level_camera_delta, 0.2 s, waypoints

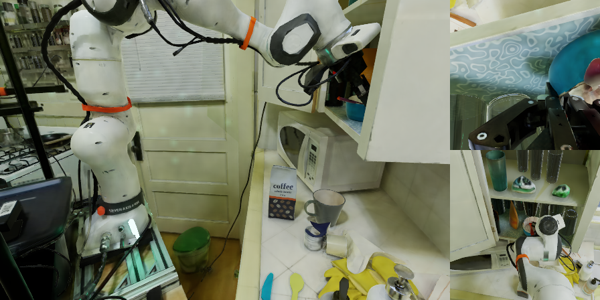R 383 127 566, 61 79 -5, 34 -20 92, 7. Camera 529, -1 37 93, 100 4 0

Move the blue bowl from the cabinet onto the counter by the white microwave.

R499489500500500500493
